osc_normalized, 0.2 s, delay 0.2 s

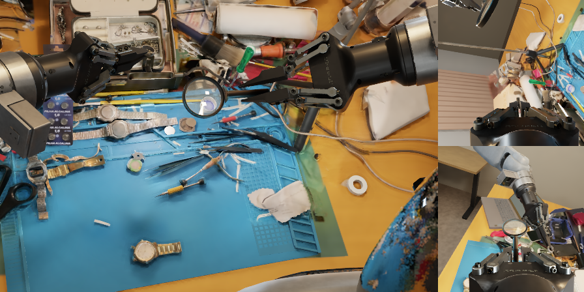R 360 8 368, 3 85 -52, 95 13 28, 15. L 465 127 293, 51 -78 -35, -34 19 -92, 5. Camera -7 201 947, 44 -22 -87, -10 -97 20

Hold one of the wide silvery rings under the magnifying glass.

[0.000, 0.000, 0.000, 0.000, 0.000, 0.000, 1.00, -0.164, -0.083, 0.055, -0.084, -0.263, -0.063, 1.00]
